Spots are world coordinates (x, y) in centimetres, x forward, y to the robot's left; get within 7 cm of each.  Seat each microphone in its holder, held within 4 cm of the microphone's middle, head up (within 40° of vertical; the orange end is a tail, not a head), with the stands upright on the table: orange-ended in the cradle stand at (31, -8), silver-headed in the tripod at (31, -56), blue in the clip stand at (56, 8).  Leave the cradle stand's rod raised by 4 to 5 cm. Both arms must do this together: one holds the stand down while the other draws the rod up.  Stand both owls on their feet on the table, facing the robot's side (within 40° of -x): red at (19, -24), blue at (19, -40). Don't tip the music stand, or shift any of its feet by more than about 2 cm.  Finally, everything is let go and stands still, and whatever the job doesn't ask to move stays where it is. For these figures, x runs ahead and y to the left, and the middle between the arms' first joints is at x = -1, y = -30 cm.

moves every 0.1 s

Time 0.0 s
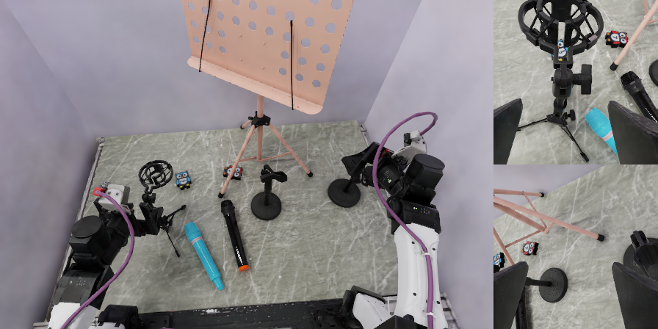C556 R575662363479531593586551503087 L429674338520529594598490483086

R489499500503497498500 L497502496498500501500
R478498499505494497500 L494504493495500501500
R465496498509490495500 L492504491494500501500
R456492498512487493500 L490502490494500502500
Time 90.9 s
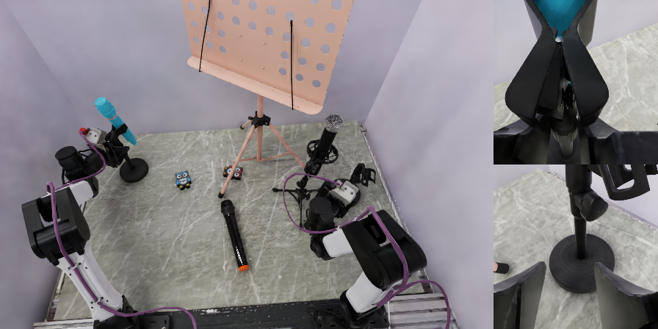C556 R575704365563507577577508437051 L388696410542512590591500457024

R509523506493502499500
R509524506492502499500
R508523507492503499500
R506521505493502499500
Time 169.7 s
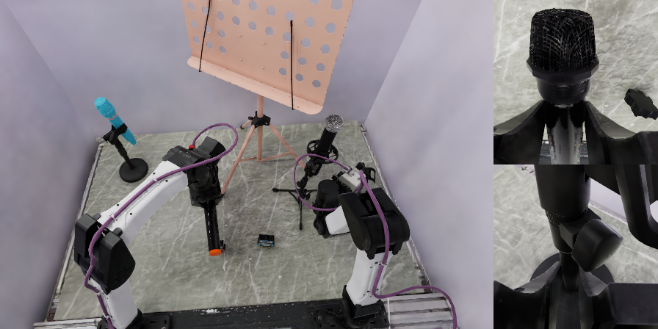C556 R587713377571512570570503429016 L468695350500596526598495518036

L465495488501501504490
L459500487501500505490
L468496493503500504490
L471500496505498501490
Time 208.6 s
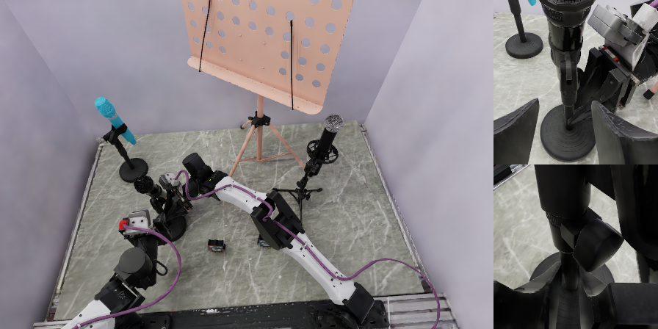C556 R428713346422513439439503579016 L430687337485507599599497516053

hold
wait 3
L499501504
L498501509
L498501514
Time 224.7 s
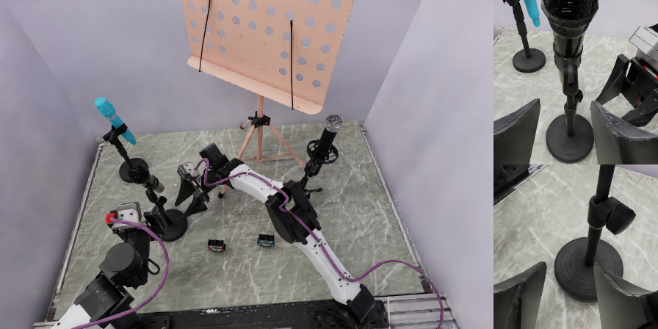C556 R443704349421512440440502580049 L430671335485505599599496515051

done
